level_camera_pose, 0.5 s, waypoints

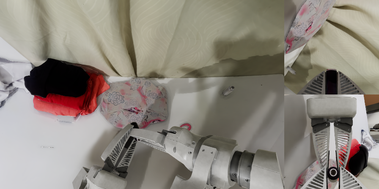R 1 478 63, -69 66 30, -59 -75 30, 23. L -17 499 77, 47 -2 88, -59 -75 30, 21. Camera 629, 2 94 35, 100 -2 0
R500620266431566530441425530023 L496625269547498588441425530021

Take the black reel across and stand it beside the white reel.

R500620266431566531442425530014 L496625269547498588442425530014
